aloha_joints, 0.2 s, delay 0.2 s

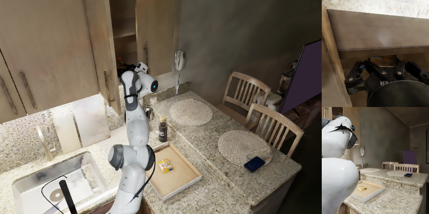R joints 33 42 42 -43 46 143 -70, 450 766 694, -11 99 0, -99 -11 1, 79. Camera -152 -501 1354, 48 66 -58, 80 -59 0
[0.584, 0.739, 0.738, -0.745, 0.811, 2.500, -1.215, 0.91]

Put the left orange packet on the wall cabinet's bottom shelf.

[0.586, 0.743, 0.738, -0.740, 0.811, 2.500, -1.215, 1.00]
